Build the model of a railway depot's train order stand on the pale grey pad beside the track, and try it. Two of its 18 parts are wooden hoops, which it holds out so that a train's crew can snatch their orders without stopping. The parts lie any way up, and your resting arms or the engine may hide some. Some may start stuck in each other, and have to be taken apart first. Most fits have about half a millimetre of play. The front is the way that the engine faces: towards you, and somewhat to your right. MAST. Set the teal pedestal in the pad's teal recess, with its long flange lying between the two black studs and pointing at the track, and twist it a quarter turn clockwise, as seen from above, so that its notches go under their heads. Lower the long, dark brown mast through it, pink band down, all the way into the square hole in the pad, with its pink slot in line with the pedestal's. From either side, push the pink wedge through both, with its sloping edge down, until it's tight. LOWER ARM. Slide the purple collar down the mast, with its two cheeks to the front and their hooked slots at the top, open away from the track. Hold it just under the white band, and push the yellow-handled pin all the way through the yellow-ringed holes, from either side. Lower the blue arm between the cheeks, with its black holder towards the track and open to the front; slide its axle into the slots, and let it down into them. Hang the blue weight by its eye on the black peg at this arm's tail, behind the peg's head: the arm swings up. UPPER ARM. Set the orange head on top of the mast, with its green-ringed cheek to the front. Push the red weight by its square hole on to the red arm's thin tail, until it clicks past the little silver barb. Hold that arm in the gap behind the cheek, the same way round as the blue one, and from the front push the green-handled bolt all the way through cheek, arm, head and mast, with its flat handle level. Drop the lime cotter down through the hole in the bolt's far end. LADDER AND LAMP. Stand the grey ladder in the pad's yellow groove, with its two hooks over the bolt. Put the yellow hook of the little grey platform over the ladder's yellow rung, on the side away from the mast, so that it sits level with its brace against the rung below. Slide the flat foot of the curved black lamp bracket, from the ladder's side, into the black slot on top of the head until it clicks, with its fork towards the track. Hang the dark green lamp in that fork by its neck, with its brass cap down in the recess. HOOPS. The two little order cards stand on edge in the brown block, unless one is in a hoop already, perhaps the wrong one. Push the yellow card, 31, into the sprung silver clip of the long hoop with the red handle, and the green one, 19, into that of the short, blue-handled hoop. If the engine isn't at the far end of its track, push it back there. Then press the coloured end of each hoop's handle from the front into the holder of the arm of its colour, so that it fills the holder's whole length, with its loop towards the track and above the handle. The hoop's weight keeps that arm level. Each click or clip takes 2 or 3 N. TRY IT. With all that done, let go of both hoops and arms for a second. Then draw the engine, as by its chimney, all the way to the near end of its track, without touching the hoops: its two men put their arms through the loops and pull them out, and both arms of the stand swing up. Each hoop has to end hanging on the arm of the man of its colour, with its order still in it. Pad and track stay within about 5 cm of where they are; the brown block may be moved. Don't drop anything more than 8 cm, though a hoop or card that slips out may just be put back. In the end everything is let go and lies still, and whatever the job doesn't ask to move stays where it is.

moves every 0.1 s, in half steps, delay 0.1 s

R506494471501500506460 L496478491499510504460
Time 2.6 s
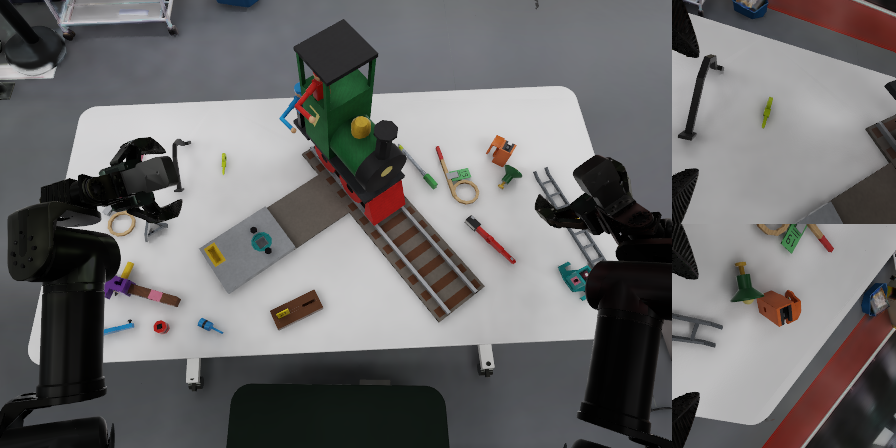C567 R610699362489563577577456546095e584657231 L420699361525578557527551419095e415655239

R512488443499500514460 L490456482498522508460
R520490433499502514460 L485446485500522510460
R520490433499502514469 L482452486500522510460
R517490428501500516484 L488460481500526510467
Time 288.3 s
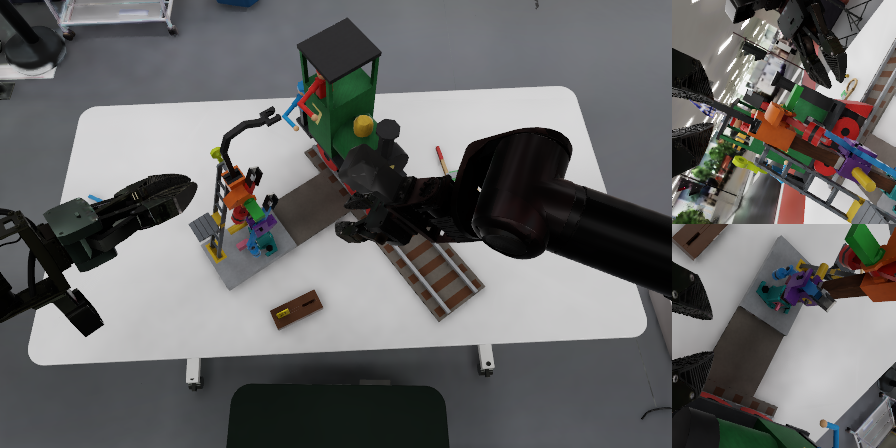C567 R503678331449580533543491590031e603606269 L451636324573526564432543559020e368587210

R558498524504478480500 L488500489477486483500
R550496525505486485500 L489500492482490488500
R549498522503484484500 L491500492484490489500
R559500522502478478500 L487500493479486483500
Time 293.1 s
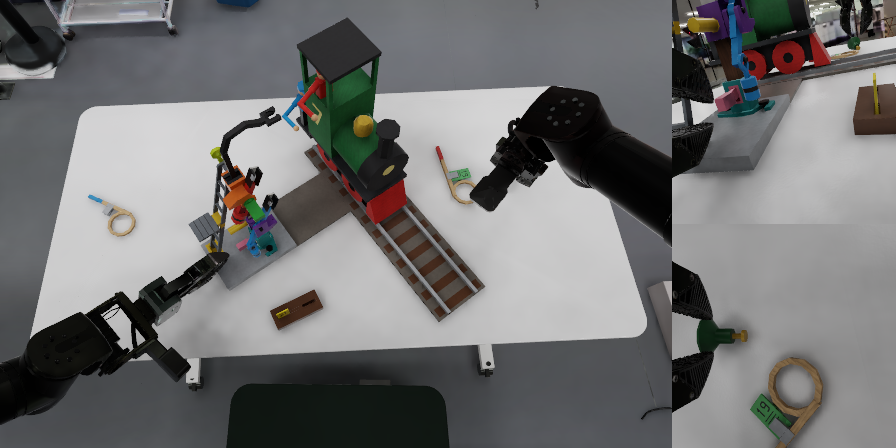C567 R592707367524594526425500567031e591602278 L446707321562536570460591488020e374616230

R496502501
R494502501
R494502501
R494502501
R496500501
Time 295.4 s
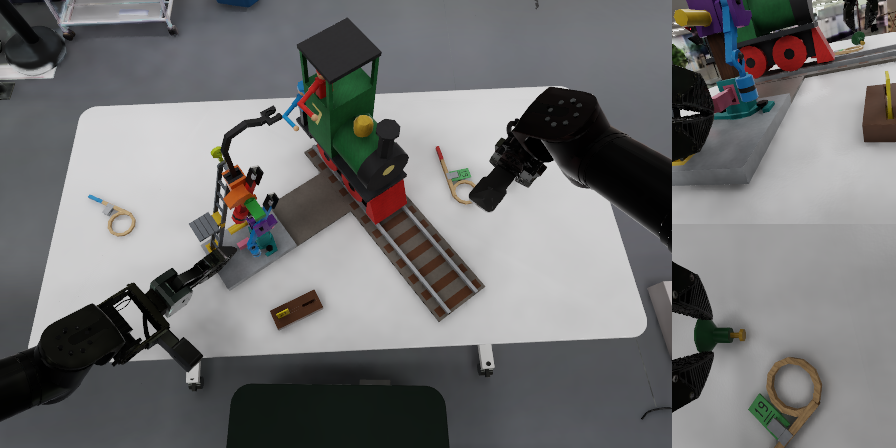C567 R592707367523594526425500566031e591603278 L449708325560538570459590487000e376619232

L514494501
L514494501
L512494500
L512494500
L512494500
L512494500
L512494500
L512494500
L512494500
R505518505 L512494500
R510534510502500498500 L512494500
R513540507 L512494500
R510536502 L512494500
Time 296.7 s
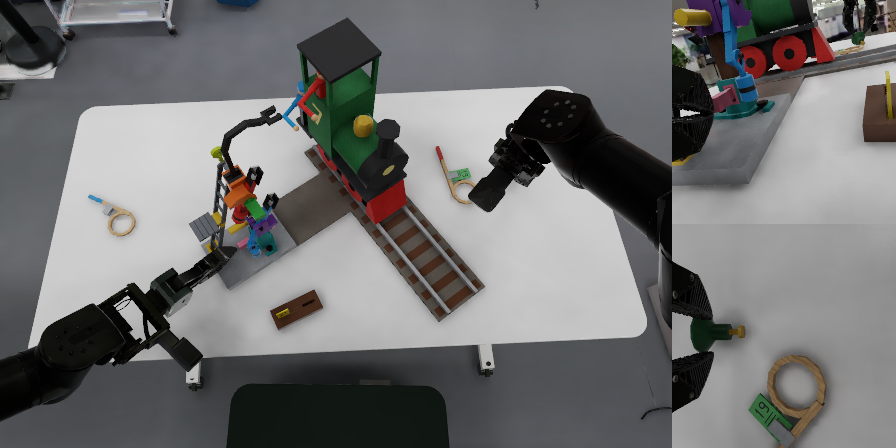C567 R592711369523593527425499566031e588605279 L449708325560538570459590487000e376619232

R508518502 L496494489
R504508499 L480494478
L480498479
L476500477
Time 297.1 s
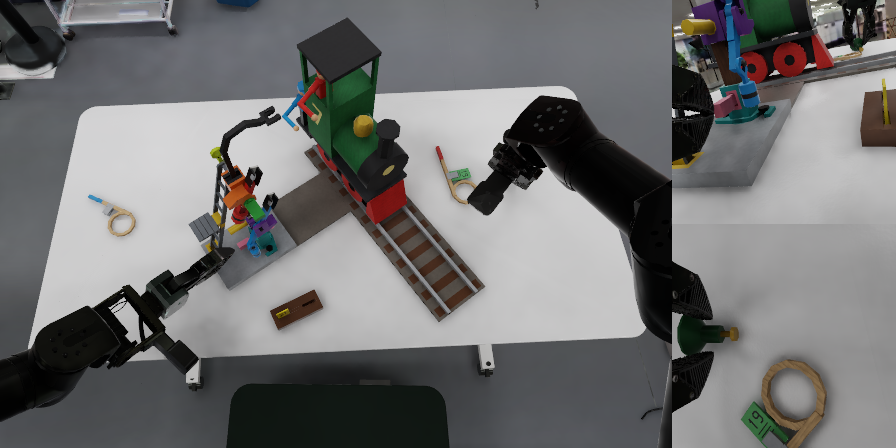C567 R593714369524593527425500566031e585608280 L447706324561536570460591488000e375617231

L483496474
L479498473
L484498476
L488500481
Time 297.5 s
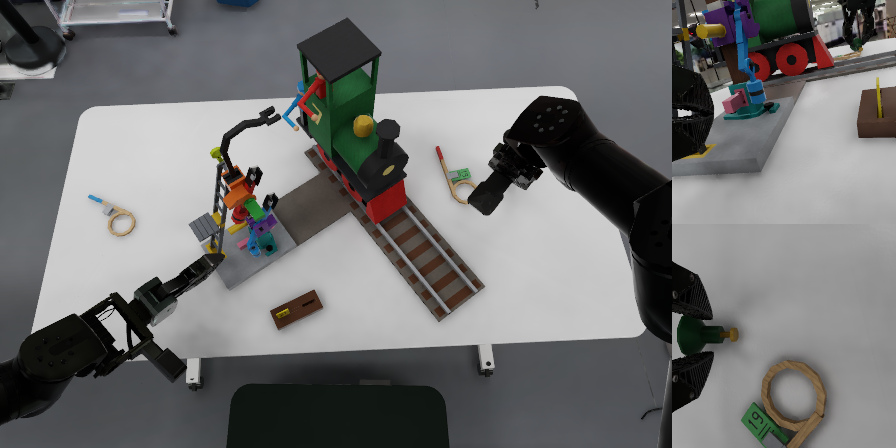C567 R593714369524593527425500566031e585608280 L444705321561536570460591488000e373615228

L490500482
L490500482
L489500483
L489500483
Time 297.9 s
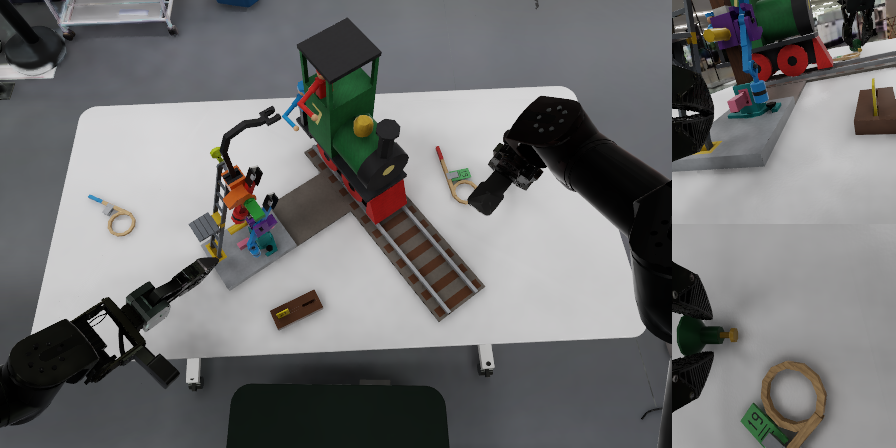C567 R593714369524593527425500566031e585608280 L441704318561536570460591488000e372613227

L495502487
L498504489
L502504492
L499504494
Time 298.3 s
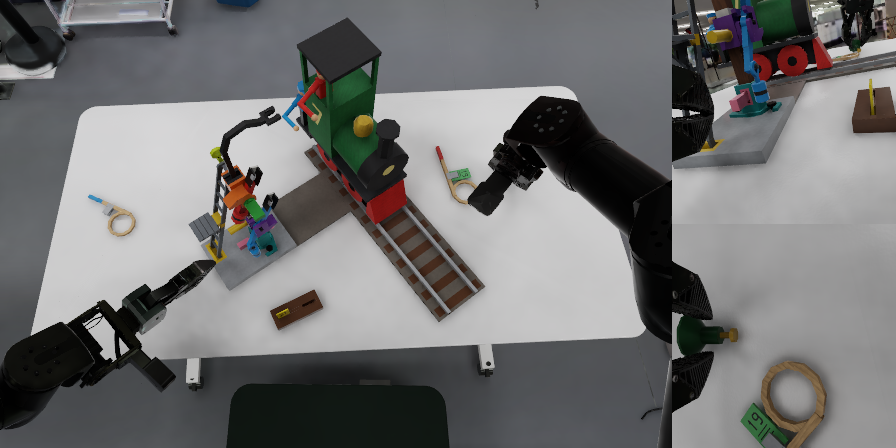C567 R593714369524593527425500566031e585608280 L440704317561536570460591488000e372612226

L499504494
L499504494
L499502496
hold
hold
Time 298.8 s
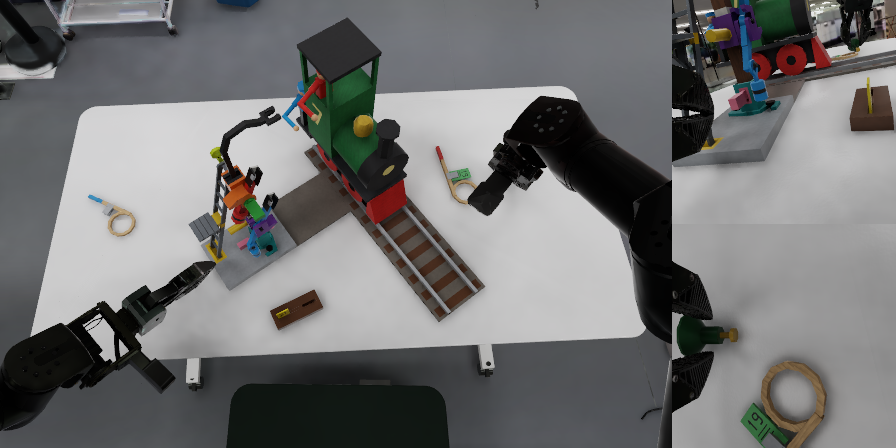C567 R593714369524593527425500566031e585608280 L440704317561537570460591488000e372612226

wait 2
R500500500500500500469
R500500500500500500469
R500500500500500500477
R500500500500500500484
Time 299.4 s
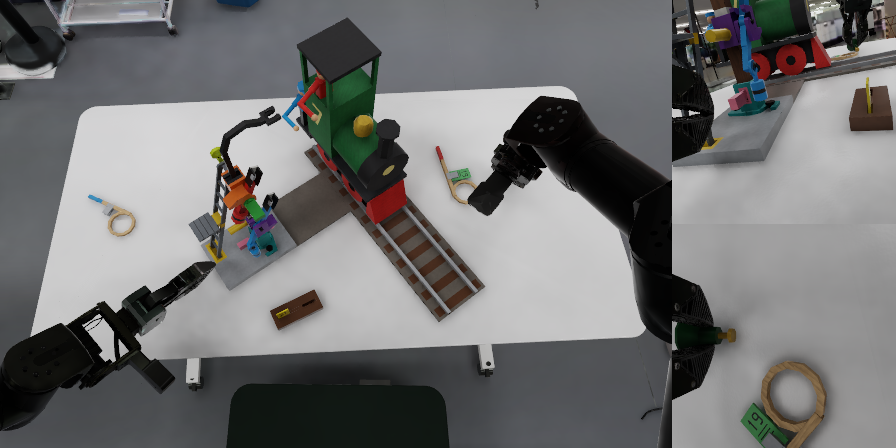C567 R593714369524593527425500566016e585608280 L440704316561537570460591488000e372612226

R500500500500500500484
R500500500500500500484
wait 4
R498470500
R498440500
R481412502497504514490
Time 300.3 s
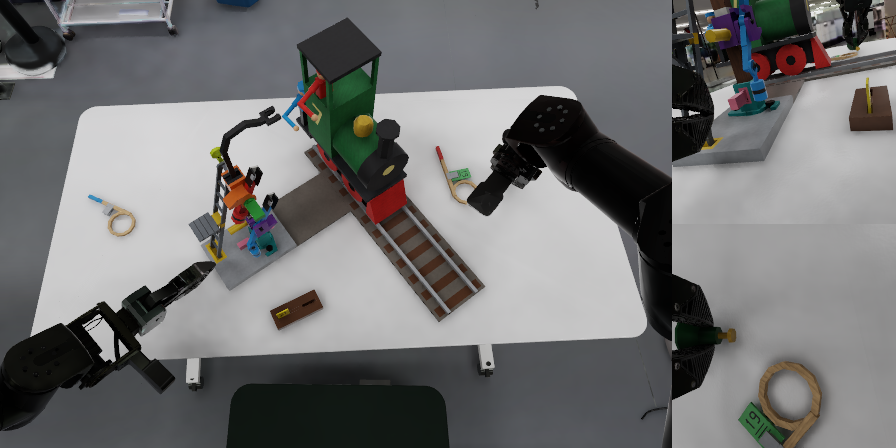C567 R593712368524593526425501566016e587606279 L440704316561537570460591488000e372612226

R461402500493508523490
R445396501492512529490
R437396499491512533490
R437398499491512533490
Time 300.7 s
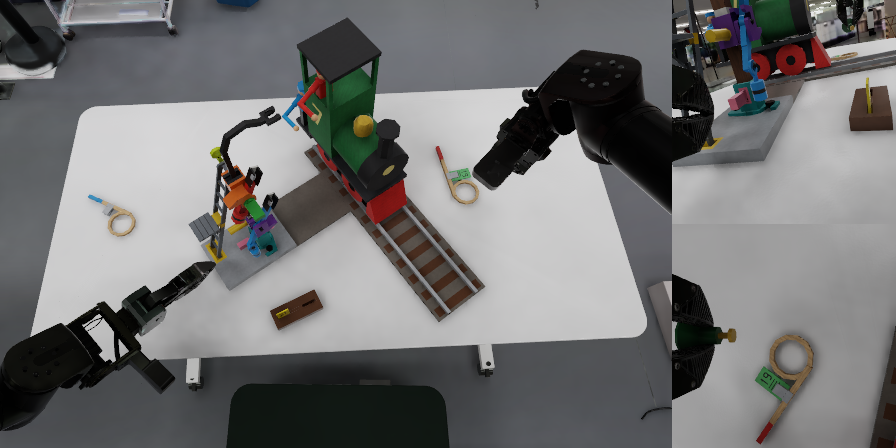C567 R584694366510598519429494570016e592597278 L440704316561537570460591488000e372612226

R441398498491514533490e516482493
R437400497491514533490e514486493
R435400497493514535490
R438402495491512533490
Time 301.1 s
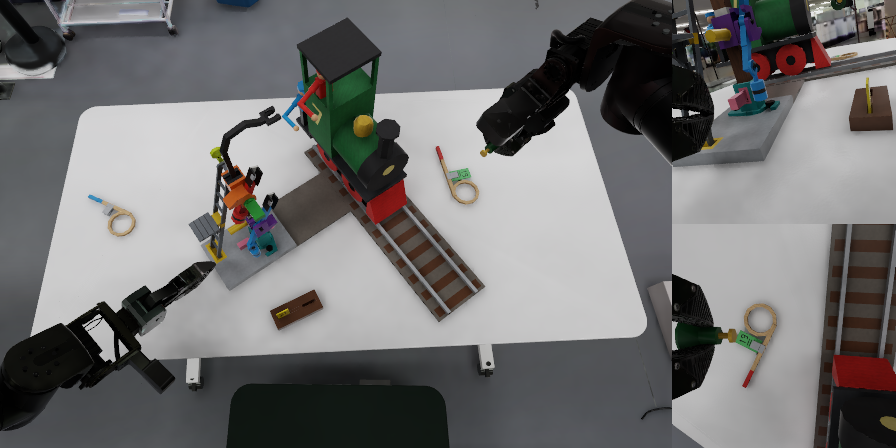C567 R571675364489599511439485577016e594593278 L440704316561537570460591488000e372612226

R438398495491512533490
R438400495491514533490
R438400495491512533490
R436406493489512534490
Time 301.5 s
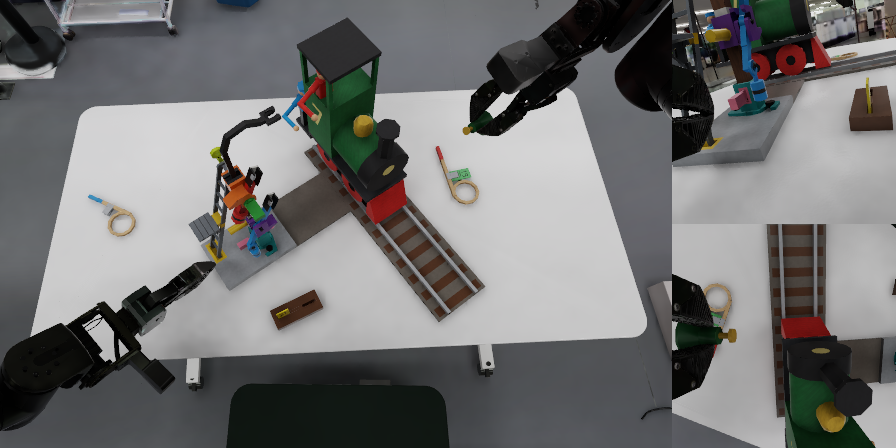C567 R558656362467594505450478584016e595589277 L440704316561537570460591488000e372612226

R434410493489512534490
R435426491489512532490
R437436491489512532490e512510492
R437450491489512534490e512520492
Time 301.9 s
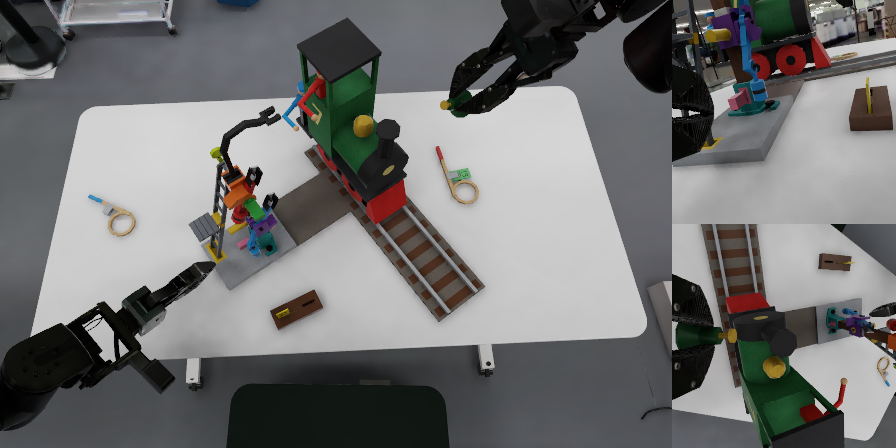C567 R544640361446584501464475590016e596588276 L440704316561537570460591488000e372612226

R433458490488512536490
R435472489489512534490
R435476487489512532490
R438484485487512532490
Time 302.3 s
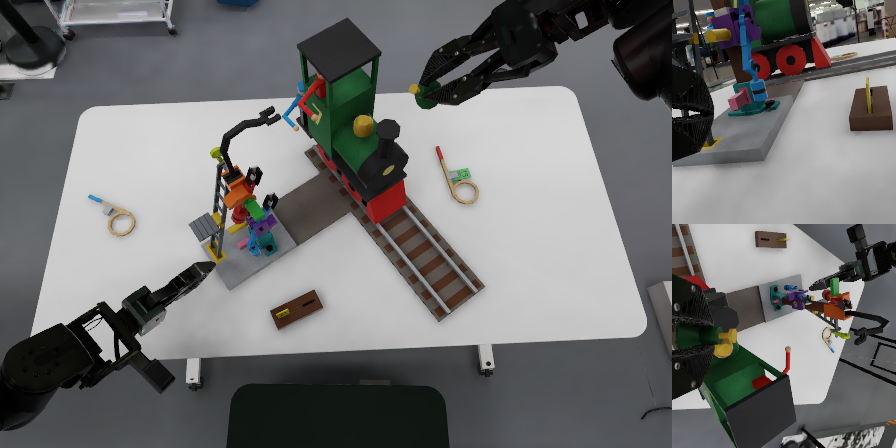C567 R530632359427568501479475595016e598591275 L440704316561537570460591488000e372612226

R437488487487512534490
R437496487487512534490
R438500485487512532490
R438502485487510532490
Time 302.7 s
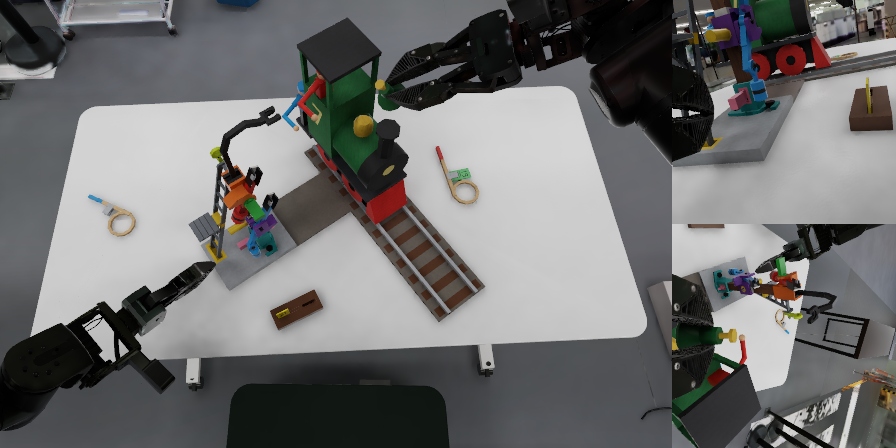C567 R517630357413549504493480598016e600597273 L440704316561537570460591488000e372612226

R438504485487510534490e500556488
R437506487487512534490e499560487
R432506484486512536490
R432506482487510534490
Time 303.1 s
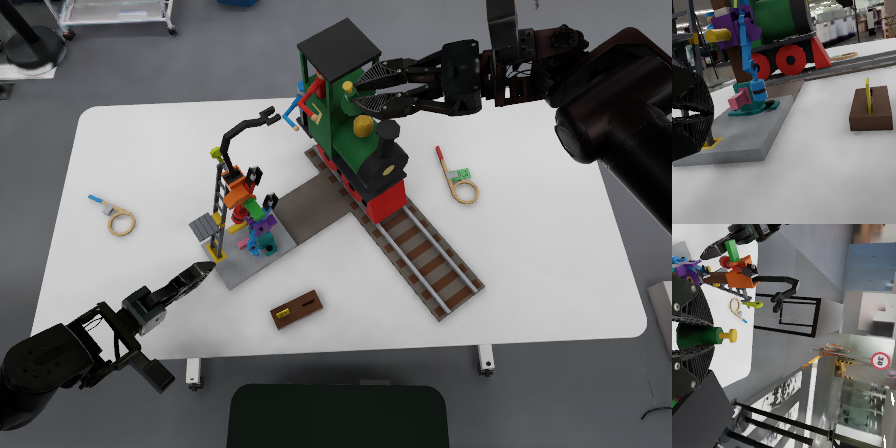C567 R505630356404528509506488599016e601607271 L440704316561537570460591488000e372612226

R434508482487510532490
R460504488492504521490
R466502487492502517490
R466494495494506517490
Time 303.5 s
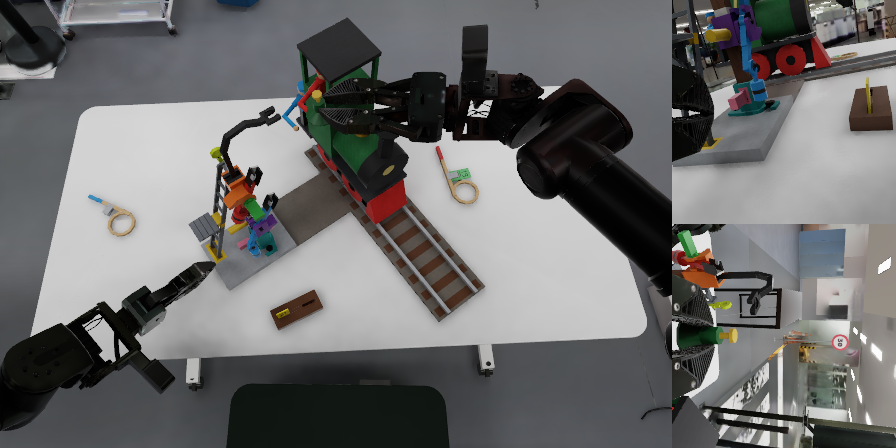C567 R494631353401510513513497599016e599615269 L440704316561537570460591488000e372612226

R462500488494506517490
R468502489495504513490
R476498489496502507490
R482494490
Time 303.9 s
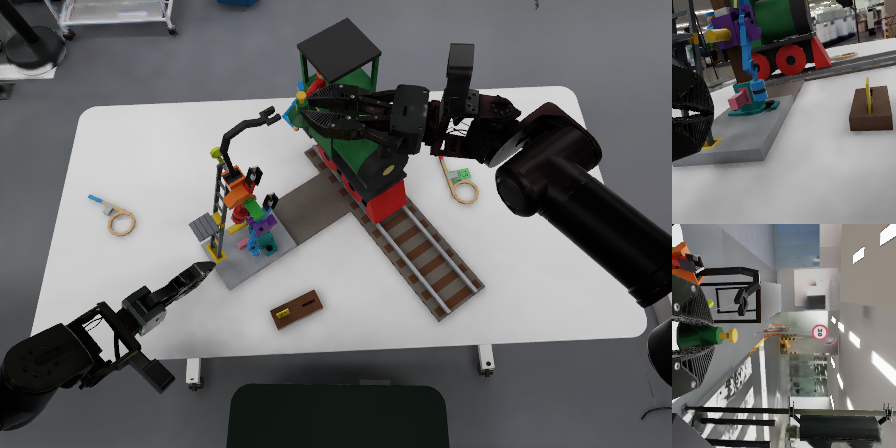C567 R488632352401502517517502599016e597620268 L440704316561537570460591488000e372612226

R484494489e497512495
R487496491500500502490e497514495
R486496491
R486496491
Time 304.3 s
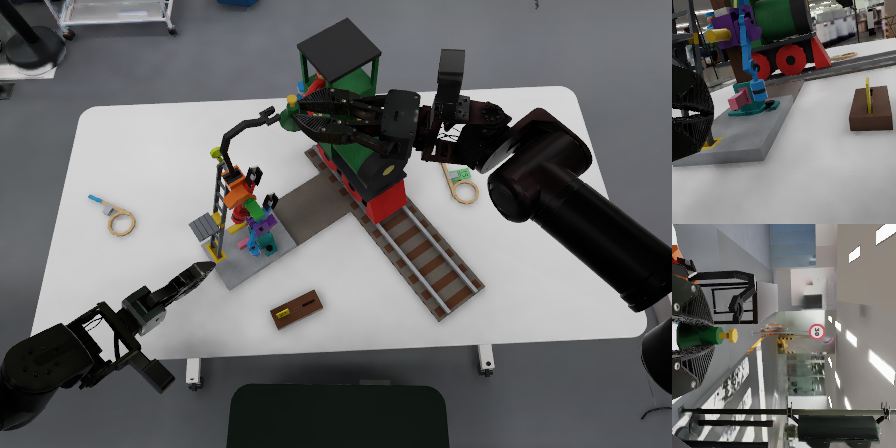C567 R485631350402500517517503598016e596621267 L440704316561537570460591488000e372612226

R489496492
R495498495
hold
hold
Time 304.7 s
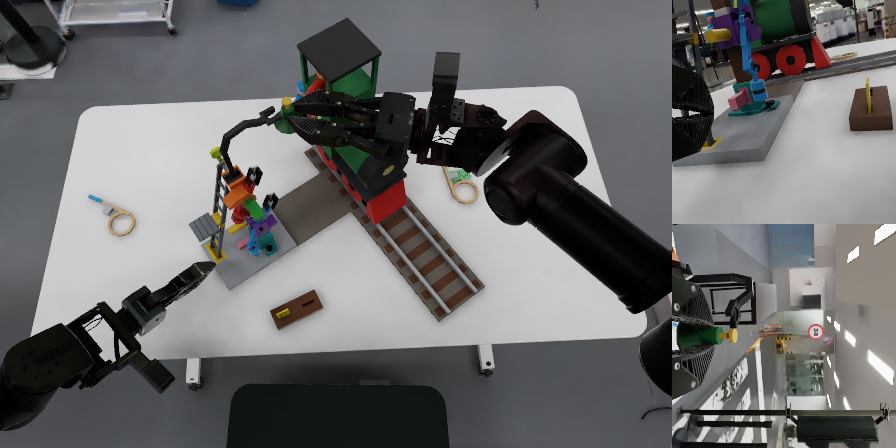C567 R483631349401500517517503598016e596622267 L440704316561537570460591488000e372612226

hold
R495496495
R494496491
R494496489502498500490
R501500496
hold
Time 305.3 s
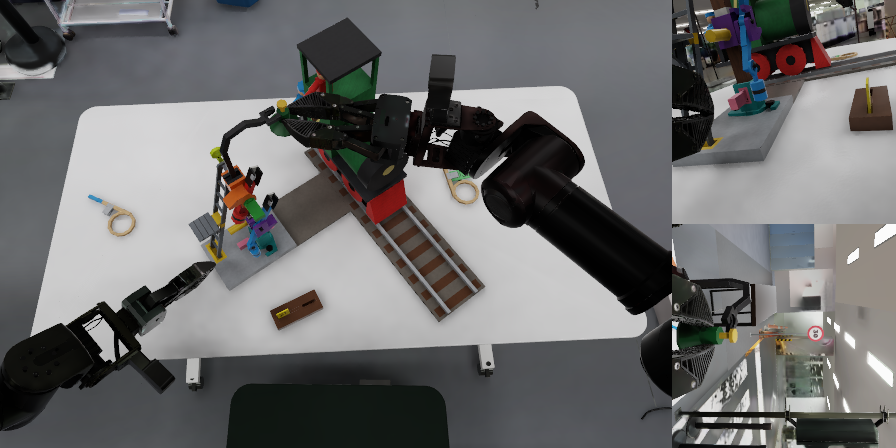C567 R482631348401500517517502599017e596622267 L440704316561537570460591488000e372612226

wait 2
R496502497
R491502492
R488502489
R486502489
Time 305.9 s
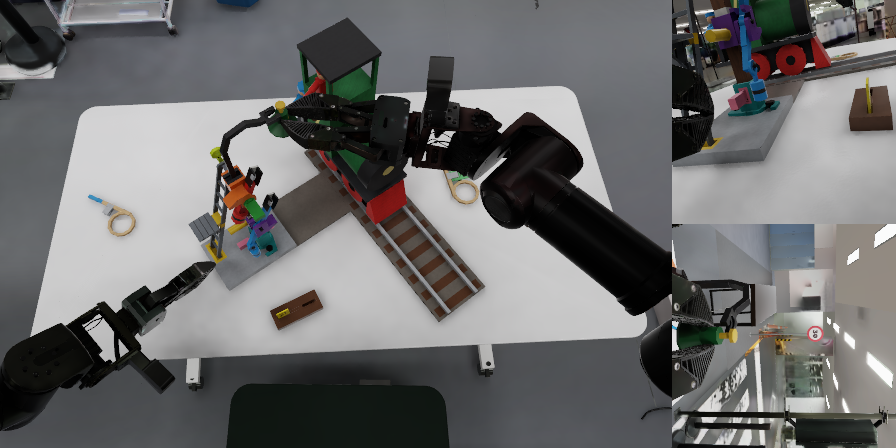C567 R481631347401500517517502599017e596622267 L440704316561537570460591488000e372612226

R487502491
R488500489
R488500489
R488502489
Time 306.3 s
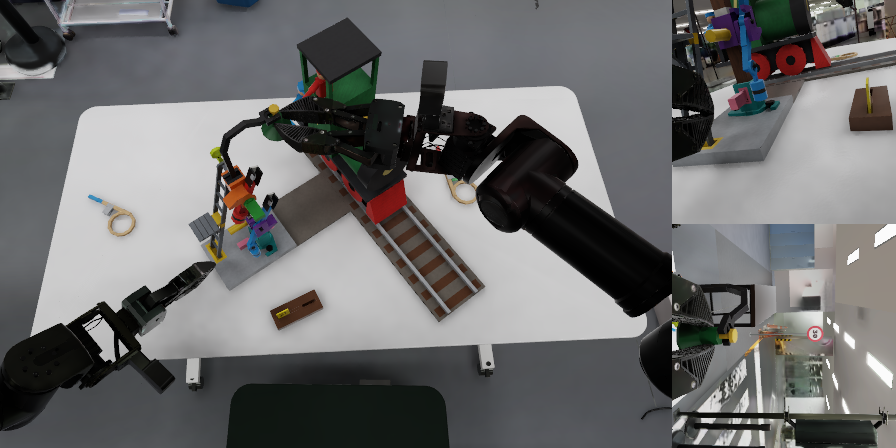C567 R479630346401500517517502599017e596622267 L440704316561537570460591488000e372612226

R491502494
R495502495
R496502497
hold
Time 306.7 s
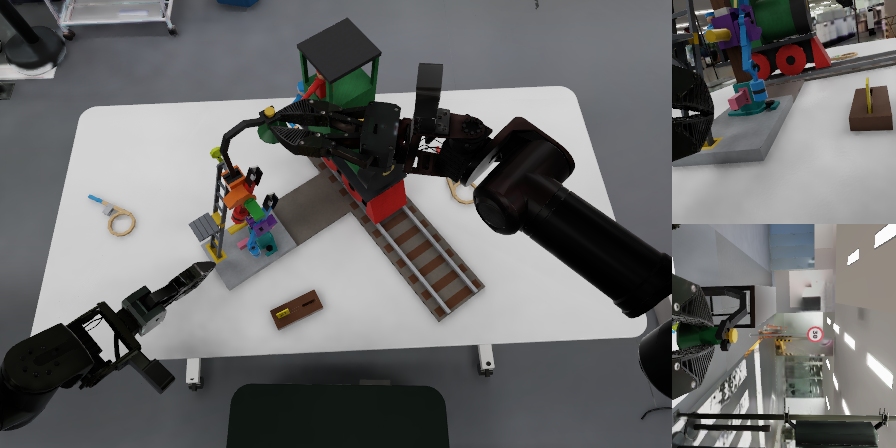C567 R478631345401500517517502599017e596623267 L440704316561537570460591488000e372612226

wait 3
R500504500498498498490
R500508500
R502504502
hold
hold
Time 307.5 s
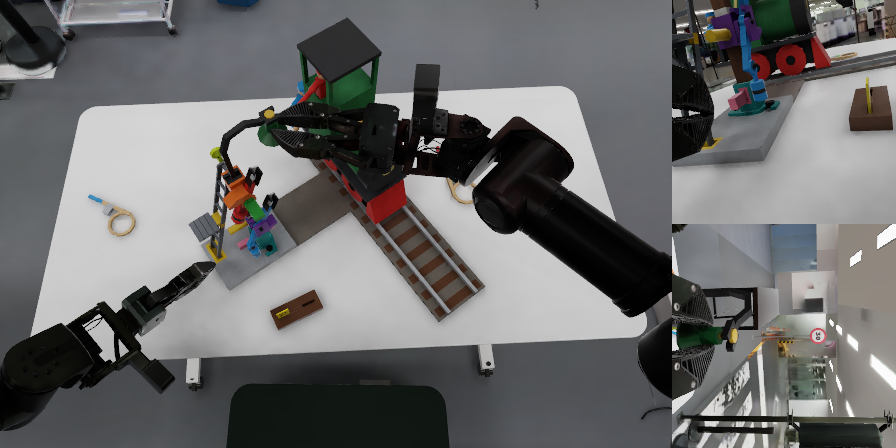C567 R478632344401501516516503599017e596623267 L440704316561537570460591488000e372612226

hold
R500500500500500498514
R500500500500500498514
R500498500500500500512
R502500500500500500506
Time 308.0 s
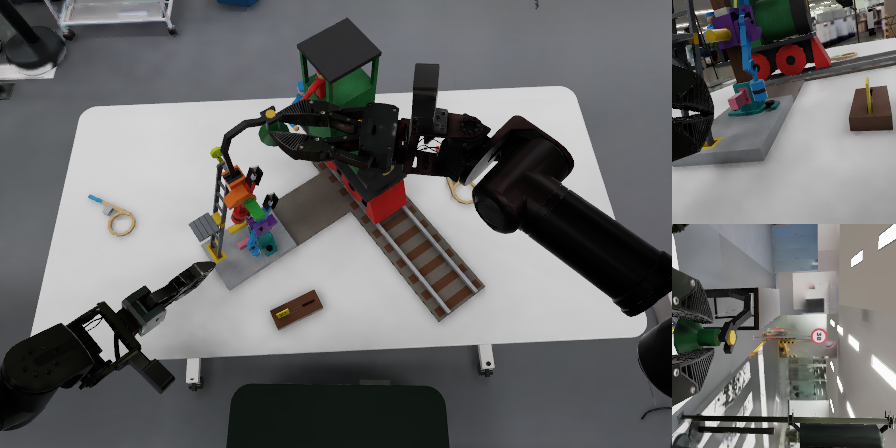C567 R478632344401501516516502599026e596622267 L440704316561537570460591488000e372612226

hold
hold
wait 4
R523500497
R546500493
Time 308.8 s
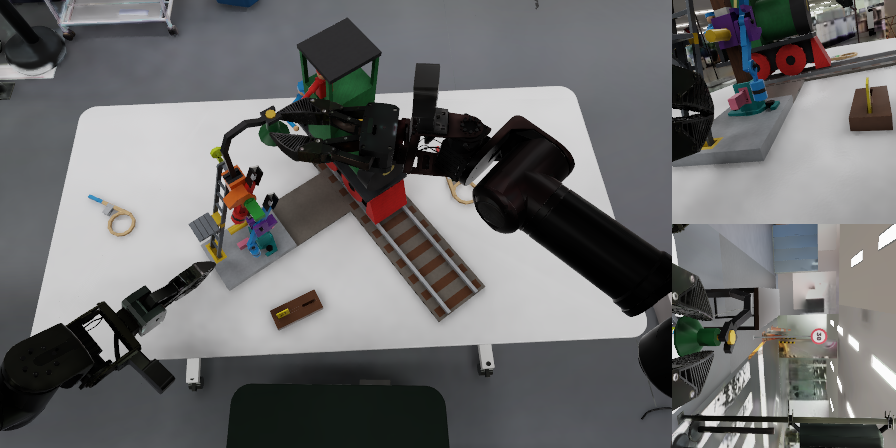C567 R478632344401501515515502599029e597622267 L440704316561537570460591488000e372612226

R567498502496508497500
R573496511493516493500
R561494511495516493500
R558492516492520488500
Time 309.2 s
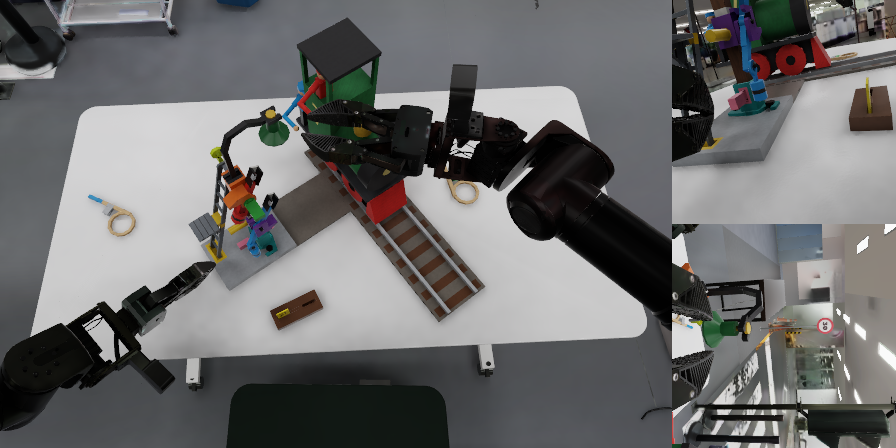C567 R490632345403505522522505597029e605619262 L440704316561537570460591488000e372612226

R563492523487526485500
R546486516494518491500
R546486516494518491500
R555494521489524485500e528478475
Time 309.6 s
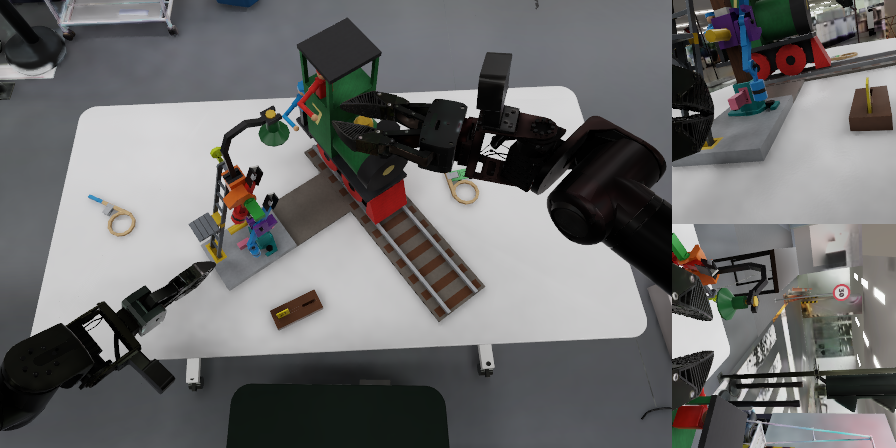C567 R501632349408515535537509593029e612613256 L440704316561537570460591488000e372612226

R543488519494518491500e518486481
R541488517494518491500
R555510520489526485500
R543496517494518491500
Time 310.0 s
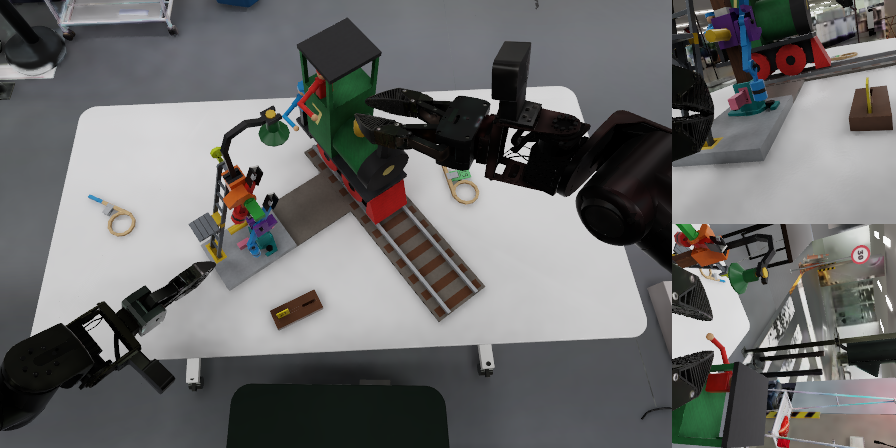C567 R511633353416527547552512585029e616609253 L440704316561537570460591488000e372612226

R540504516494516491500
R553522521490524488500
R543514517494518491500
R536522514494516491500
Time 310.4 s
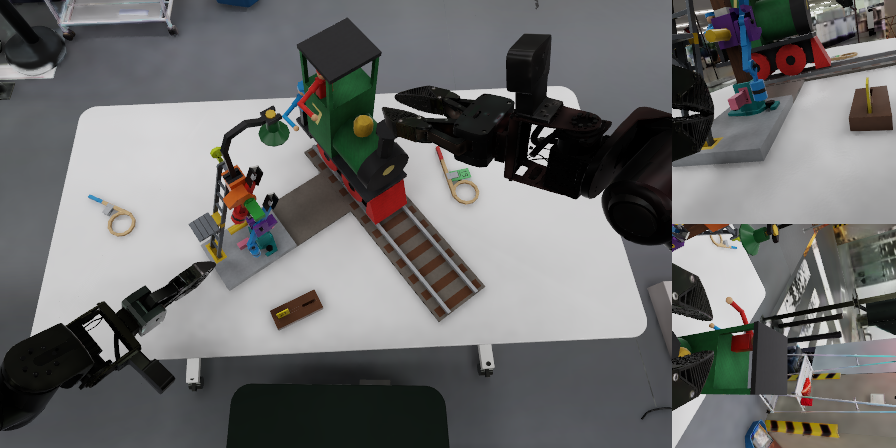C567 R521636357426536557564512576029e618606251 L440704316561537570460591488000e372612226

R543538519490520490500
R545544518490520490500
R540550514492516490500
R536560514492516490500
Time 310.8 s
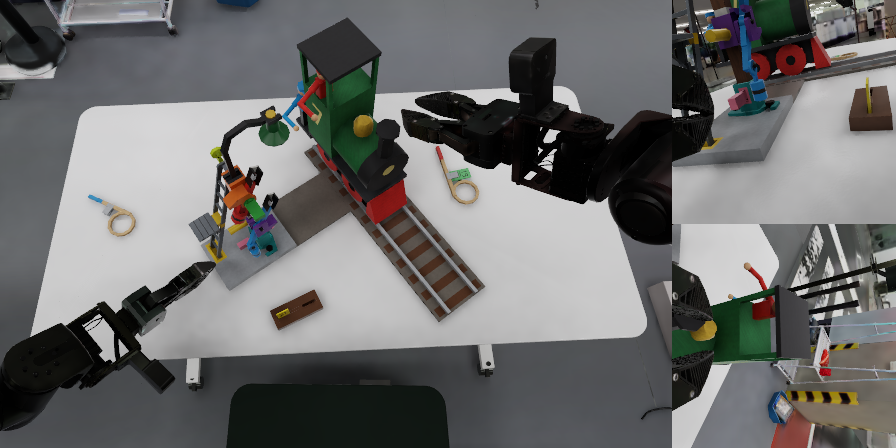C567 R529642360437544564574511566029e619606250 L440704316561537570460591488000e372612226

R538570514492516490500
R521546506495510495500e494520499
R519546506495510497500e494524499
R522554511495512495500
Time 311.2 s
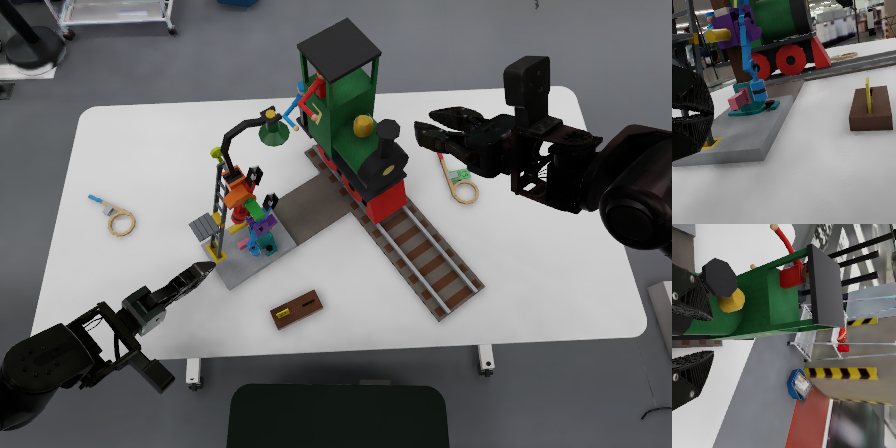C567 R536653362446551567581509558029e618608250 L440704316561537570460591488000e372612226

R529570510493512493500
R515548505495508495500
R517548508495508495500
R522556511495512495500
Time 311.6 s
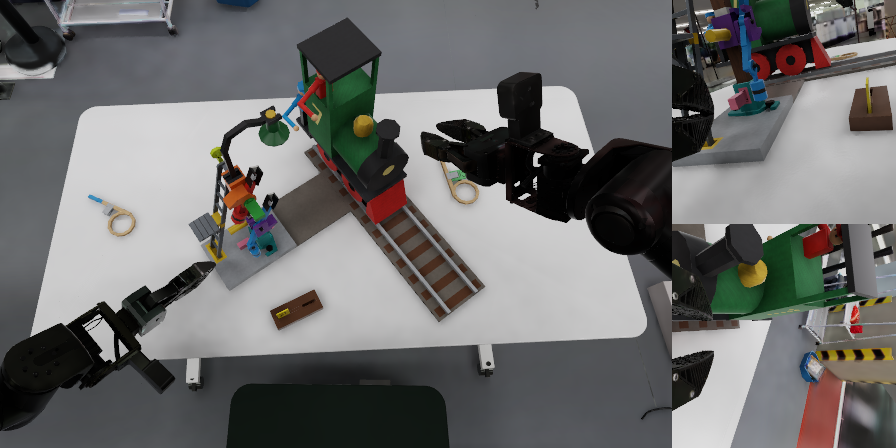C567 R541664364453555569585508551029e617612250 L440704316561537570460591488000e372612226

R529572510491514492500
R515550505495508495500
R517546508495508495500
R524556511495512495500
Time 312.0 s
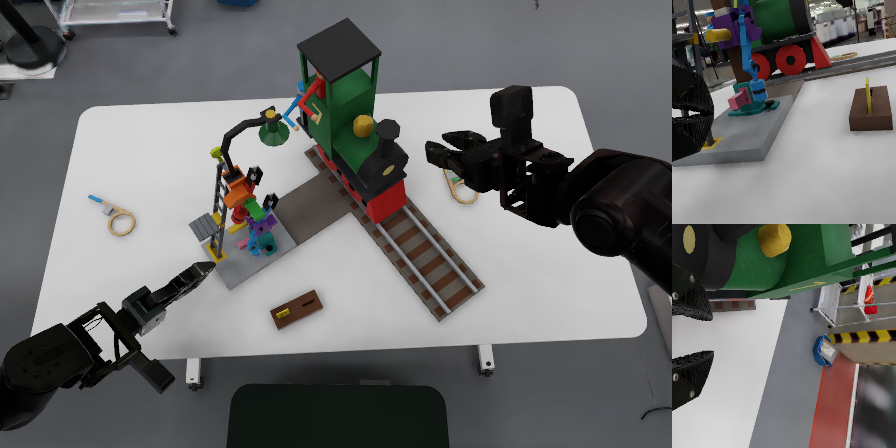C567 R546674366461559570589506544029e615615252 L440704316561537570460591488000e372612226

R529572510493514493500
R516550503495508495500
R515548505495508495500
R522556511495512495500e478532508
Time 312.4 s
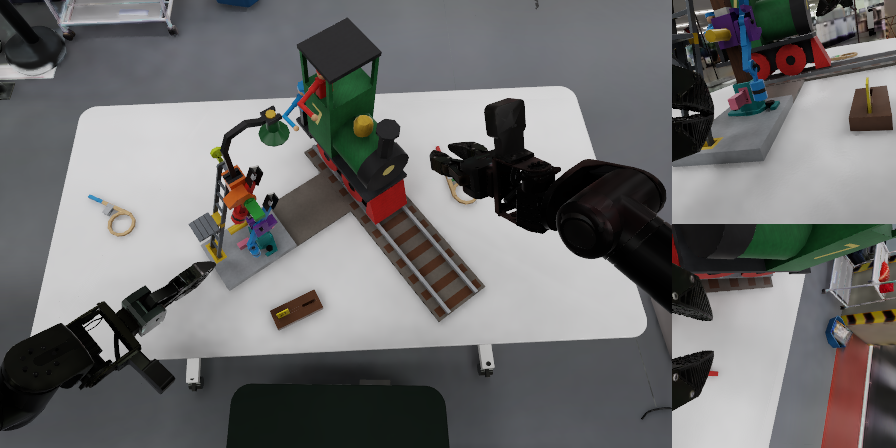C567 R551685368469564571593504537029e613618253 L440704316561537570460591488000e372612226

R527572510493514493500e472538508
R513548505495508497500
R515546507495508497500
R522550513495510495500
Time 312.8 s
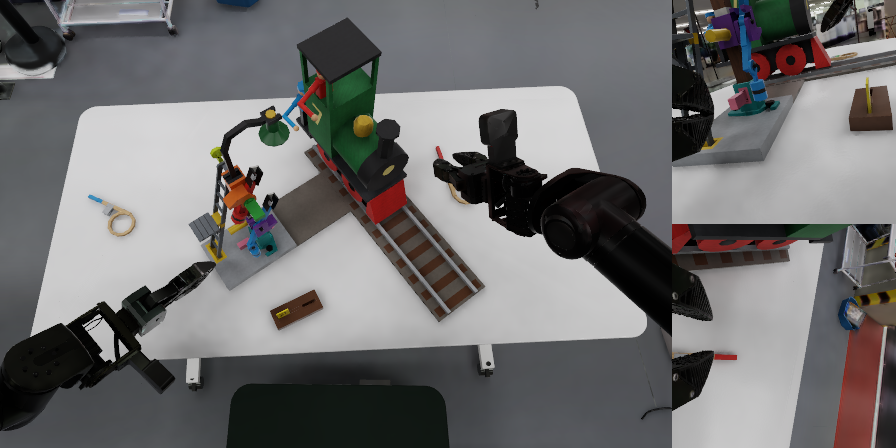C567 R556696370477567570595501530029e609623254 L440704316561537570460591488000e372612226

R520554510495510493500
R515546507495508495500
R505526505498506498500
R500520510
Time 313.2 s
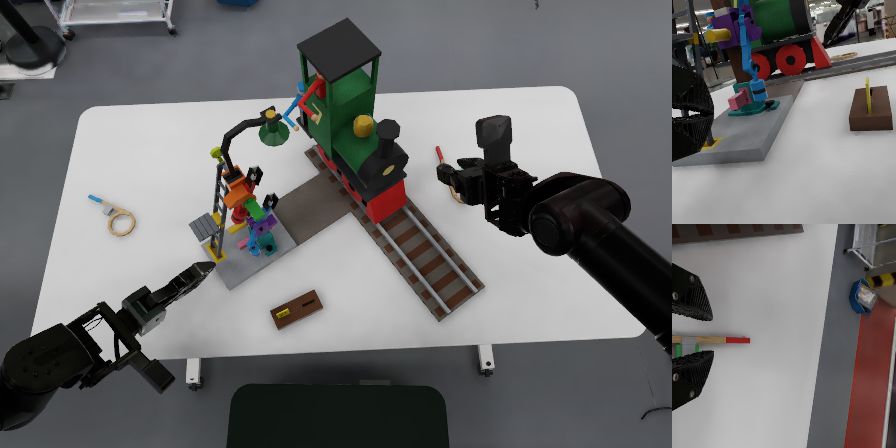C567 R560704372484570570597498524029e605626256 L440704316561537570460591488000e372612226

R495520513
R498522512498500500500
R498516512
R498512512
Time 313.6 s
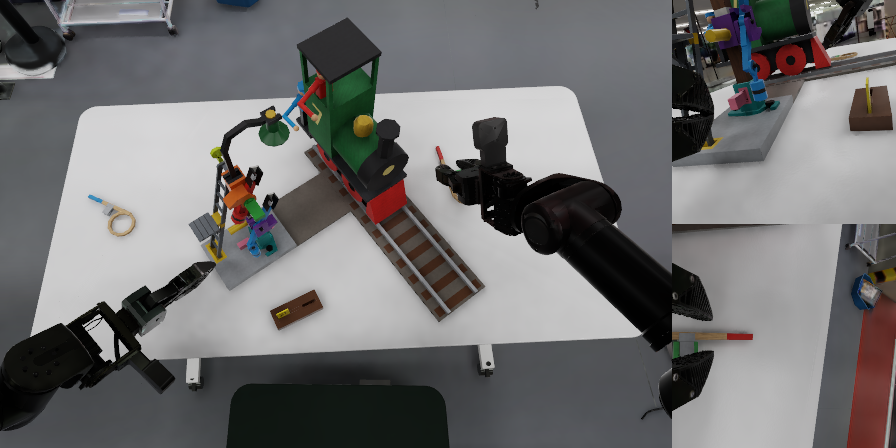C567 R561708374485571569597498523029e602628258 L440704316561537570460591488000e372612226

R496512509500502498500
R496512509
R494512511
R496508507
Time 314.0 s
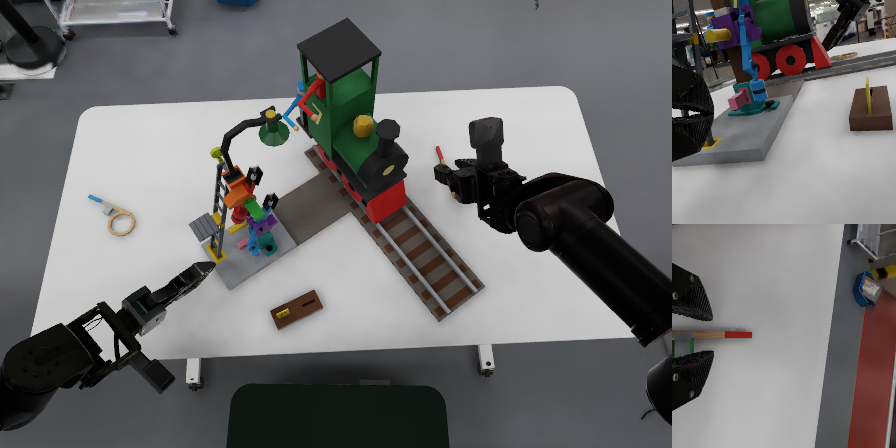C567 R561711375486571569598497522029e600629260 L440704316561537570460591488000e372612226

R497502505
R497500504
hold
R496500501
